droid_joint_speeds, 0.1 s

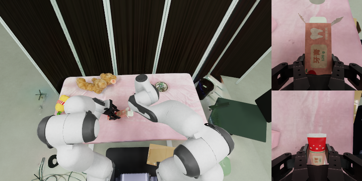R joints 19 -13 10 -138 -4 124 73, 402 -47 251, 1 -10 -100, -100 -5 0, 31. L joints -19 -3 22 -155 -65 131 96, 381 145 126, 6 -69 -72, -100 -10 1, 43. Camera -116 16 1197, 57 0 -82, 3 -100 2

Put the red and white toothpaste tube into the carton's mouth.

[0.02, 0.06, 0.04, 0.00, 0.01, 0.08, 0.05, 1.00, 0.02, 0.03, 0.01, 0.04, 0.02, -0.07, 0.03, 0.96]
